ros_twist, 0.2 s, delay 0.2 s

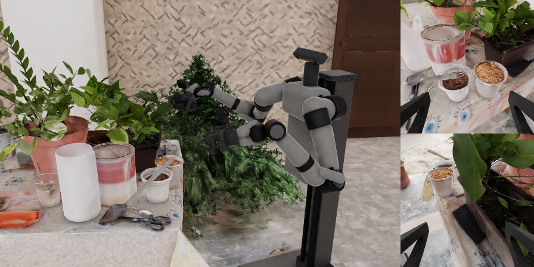R 461 -421 210, 65 72 -25, 74 -67 -1, 89. L 536 102 248, 65 -71 -26, -74 -67 0, 89. Base. Camera 1050 1338 764, -35 -87 -34, -93 37 0

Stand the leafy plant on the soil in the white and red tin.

right_twist: {linear: {x: 0.000, y: 0.000, z: 0.000}, angular: {x: 0.00, y: 0.00, z: 0.00}}
right_gripper: {position: 0.089}
left_twist: {linear: {x: 0.000, y: 0.000, z: 0.000}, angular: {x: 0.00, y: 0.00, z: 0.00}}
left_gripper: {position: 0.089}
cmd_vel: {linear: {x: 0.049, y: -0.013}, angular: {z: 0.04}}
